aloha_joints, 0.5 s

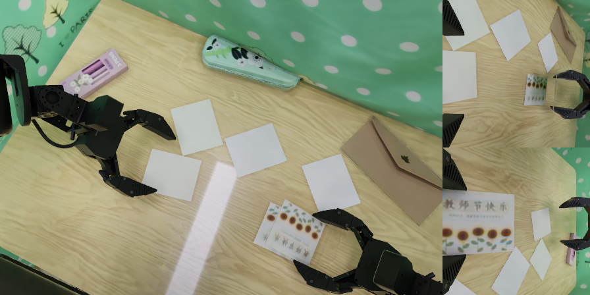R joints 42 -51 -15 -118 -14 -1 67, 252 -216 38, 5 78 -63, 100 -7 0, 88. L joints -26 74 -59 -127 37 19 -33, 280 80 54, 4 -76 -65, -100 -9 4, 102. Camera 184 -72 765, 23 9 -97, 38 -93 0
[-0.461, 1.300, -1.022, -2.218, 0.643, 0.324, -0.572, 0.95, 0.732, -0.894, -0.266, -2.063, -0.251, -0.018, 1.171, 0.82]

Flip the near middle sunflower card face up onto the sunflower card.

[-0.566, 1.166, -0.967, -2.432, 0.602, 0.965, -0.537, 0.95, 0.775, -1.012, -0.268, -2.338, -0.085, 0.365, 1.079, 0.72]
